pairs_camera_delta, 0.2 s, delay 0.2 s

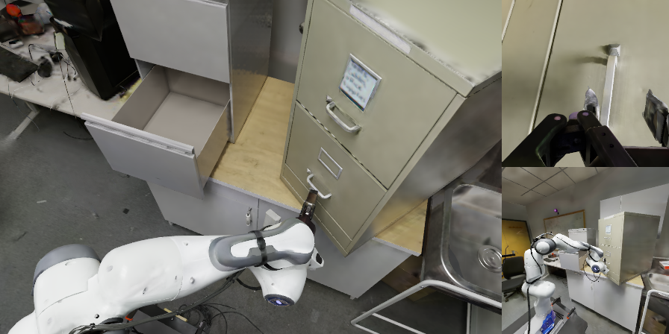R 182 92 983, 35 -61 72, 11 -73 -67, 48. Camera 1104, 1 -56 -83

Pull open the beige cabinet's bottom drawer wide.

position x=+16 y=-17 z=+22 rotation rx=-0.4 ry=+0.7 rz=+0.1 grip=-5
